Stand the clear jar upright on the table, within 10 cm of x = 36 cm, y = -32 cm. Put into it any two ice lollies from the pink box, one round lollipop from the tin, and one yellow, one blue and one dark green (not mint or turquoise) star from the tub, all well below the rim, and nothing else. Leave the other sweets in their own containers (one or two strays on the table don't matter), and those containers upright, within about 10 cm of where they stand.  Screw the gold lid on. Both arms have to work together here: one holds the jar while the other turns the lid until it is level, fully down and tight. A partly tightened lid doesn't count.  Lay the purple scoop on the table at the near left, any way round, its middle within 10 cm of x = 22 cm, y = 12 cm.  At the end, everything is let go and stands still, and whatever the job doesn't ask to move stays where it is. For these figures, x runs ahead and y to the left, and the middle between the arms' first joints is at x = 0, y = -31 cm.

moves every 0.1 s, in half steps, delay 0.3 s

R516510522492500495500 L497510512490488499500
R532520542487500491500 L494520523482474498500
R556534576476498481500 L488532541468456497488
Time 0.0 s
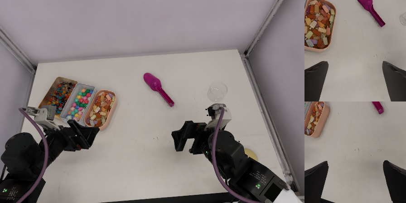C563 R529647303463547580590540518090 L446646304535540584588455485090

R565532593472490477500 L481530552460440496488
R569530606468484475500 L471518565458426498484
R569532606467478472500 L465518567458420498492
R567534606465476472500 L461526564456416497487
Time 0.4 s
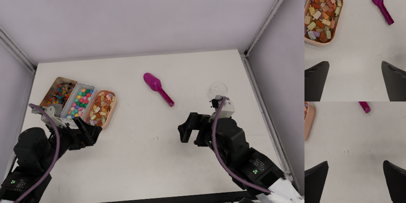C563 R539654314473560576593535506090 L447655307525554580589454504079

R571538608463476472500 L460534558454414497492
R578544605461478470500 L462536554452414499487
R582544603461480470500 L463536548450414499492
R584546599459480470500 L465538543448414499486
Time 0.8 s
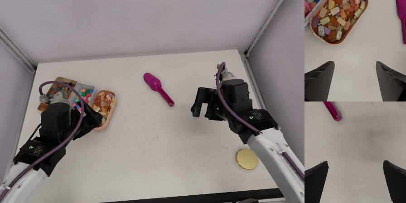C563 R553662334481577561597523502090 L445661319498573569580460545065

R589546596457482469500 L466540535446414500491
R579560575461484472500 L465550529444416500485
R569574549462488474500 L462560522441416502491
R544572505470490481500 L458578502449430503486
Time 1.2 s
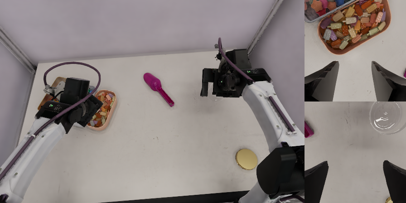C563 R564669352488587547599512503090 L442667329480585548559471576052

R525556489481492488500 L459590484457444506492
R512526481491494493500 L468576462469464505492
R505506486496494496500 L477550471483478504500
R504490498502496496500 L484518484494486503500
